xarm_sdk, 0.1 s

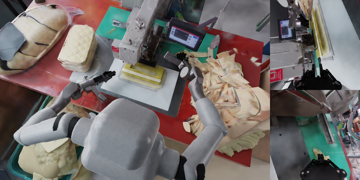R 687 -105 38, 77 33 -54, 63 -34 69, 0. L 397 244 68, 77 -60 -21, -16 13 -98, 13. Camera -20 -46 1050, 34 12 -93, 34 -94 0
right.set_servo_cartesian([686.7, -104.7, 38.1, 128.0, -28.1, 93.0])
right.set_gripper_position(0)
left.set_servo_cartesian([396.7, 243.9, 68.3, -102.2, 0.2, -128.1])
left.set_gripper_position(156)

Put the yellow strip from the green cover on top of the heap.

right.set_servo_cartesian([695.8, -106.2, 34.8, 125.7, -27.0, 92.4])
left.set_servo_cartesian([396.7, 243.9, 68.3, -102.2, 0.3, -128.1])
left.set_gripper_position(169)
